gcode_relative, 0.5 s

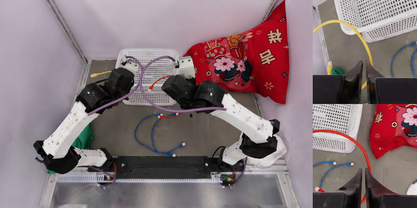R 248 -90 361, 87 -4 -49, 6 -98 18, 4. L 264 176 340, 81 -2 -59, -25 -91 -32, 4. Camera -160 5 951, 49 4 -87, 0 -100 -4

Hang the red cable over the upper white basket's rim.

T1 G91 G1 X0.0 Y0.3 Z-0.8 A0.1 B0.1 C0.0 S0.0
T2 G91 G1 X0.0 Y0.0 Z0.0 A0.0 B0.0 C0.0 S0.0
